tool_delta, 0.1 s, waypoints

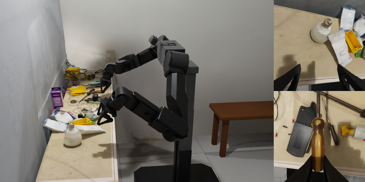R -231 723 1972, -30 94 -13, -16 8 98, 18. L -179 635 1358, -65 75 14, -10 -26 96, 70. Base. Camera 787, 0 34 94, 100 0 0

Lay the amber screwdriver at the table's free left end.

R506486490511500506482 L499522503490500493501 B500500500
